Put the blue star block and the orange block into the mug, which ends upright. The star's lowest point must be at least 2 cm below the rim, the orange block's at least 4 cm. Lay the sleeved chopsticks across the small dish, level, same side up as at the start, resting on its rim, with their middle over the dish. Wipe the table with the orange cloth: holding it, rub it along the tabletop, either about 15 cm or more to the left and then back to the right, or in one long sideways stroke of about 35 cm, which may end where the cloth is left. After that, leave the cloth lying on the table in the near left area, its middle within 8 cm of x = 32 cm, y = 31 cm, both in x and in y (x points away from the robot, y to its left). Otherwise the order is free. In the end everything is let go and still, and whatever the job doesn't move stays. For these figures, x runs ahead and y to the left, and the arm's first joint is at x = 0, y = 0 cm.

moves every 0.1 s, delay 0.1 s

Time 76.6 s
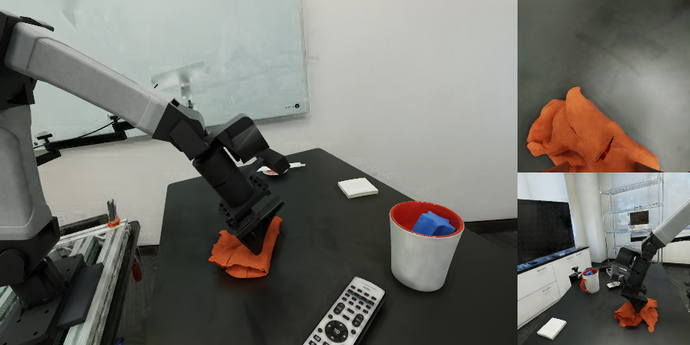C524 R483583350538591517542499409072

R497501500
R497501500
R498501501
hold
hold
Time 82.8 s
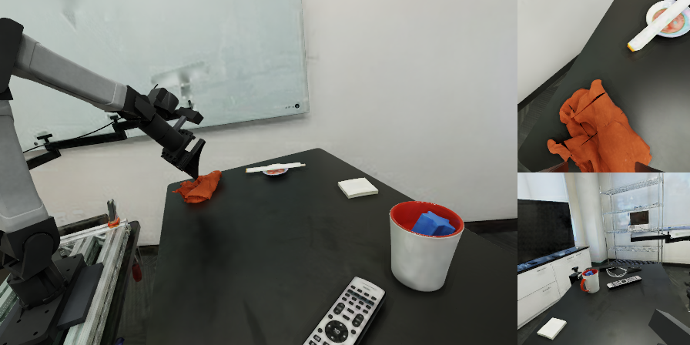C524 R434568421533580550570514430074

R488452469499496493500
R492466479499497493500
R497471487501497493500
R503481495502498493500
R507490500501499494500
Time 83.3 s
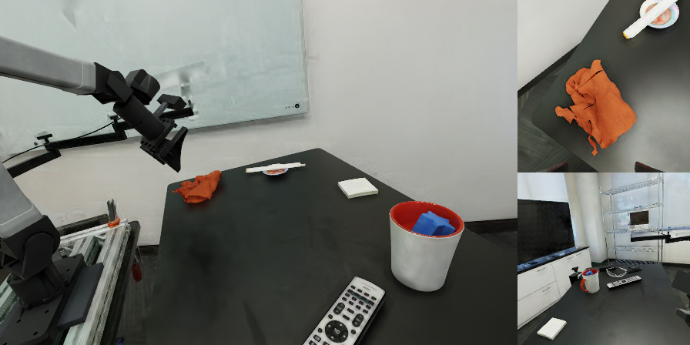C524 R428560411530584545573511432074

R509488504503499493500
R510487506504499493500
R510484506505499492500
R510483507505500492500
R510482507505500492500
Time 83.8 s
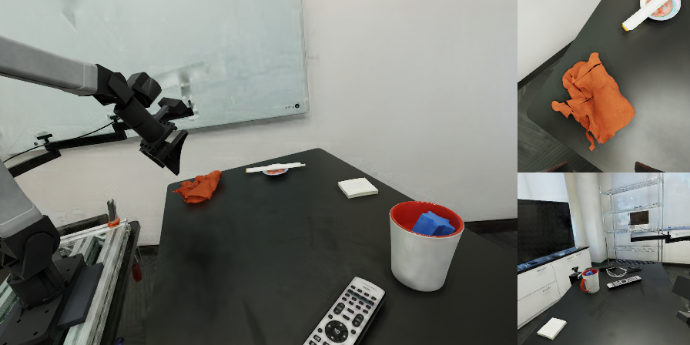C524 R427561409529585543573509432074

R510482507506500492500
R510482507506500493500
R509483508506500494500
R507484507506500495500
R505487506505500497500
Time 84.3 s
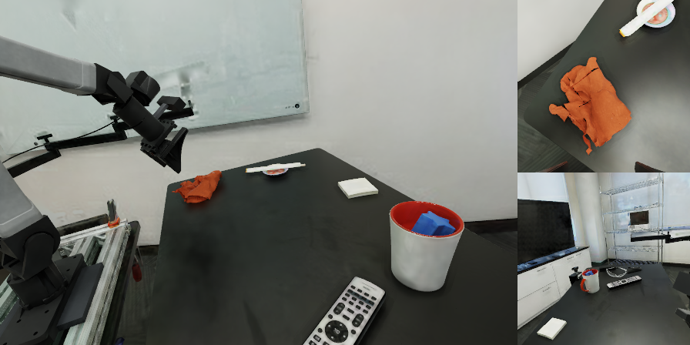C524 R429560410533584544573506432074

R503490505504500498500
R501495503
R501498502
R500498501
hold
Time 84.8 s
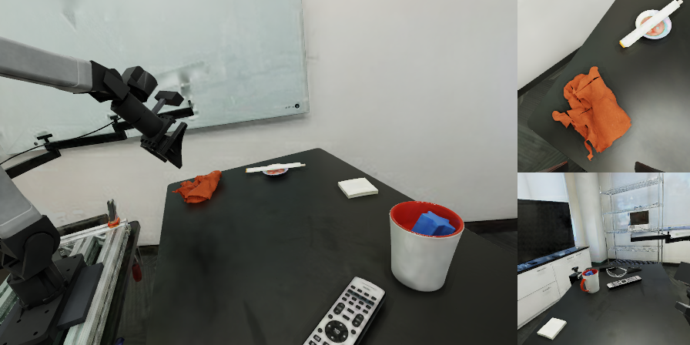C524 R430557411535581547574507433074

hold
hold
hold
hold
hold
hold
